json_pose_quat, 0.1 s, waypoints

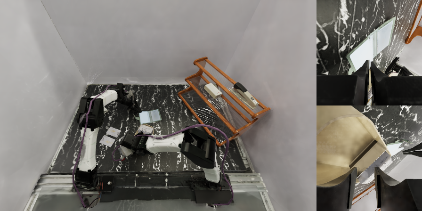R 240 66 56, 56 22 -80, 63 51 58, 33. L 450 95 43, 9 -76 -64, 9 -64 76, 0. Camera -110 -20 812, 62 -2 -79, -1 -100 1
{"right": {"position": [0.240, 0.066, 0.056], "rotation": [0.208, 0.433, 0.844, 0.239], "gripper": 0.033}, "left": {"position": [0.450, 0.095, 0.043], "rotation": [0.421, 0.905, 0.059, 0.023], "gripper": 0.000}}

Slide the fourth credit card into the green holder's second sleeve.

{"right": {"position": [0.239, 0.065, 0.050], "rotation": [0.201, 0.436, 0.846, 0.233], "gripper": 0.032}, "left": {"position": [0.450, 0.094, 0.042], "rotation": [0.420, 0.905, 0.059, 0.027]}}
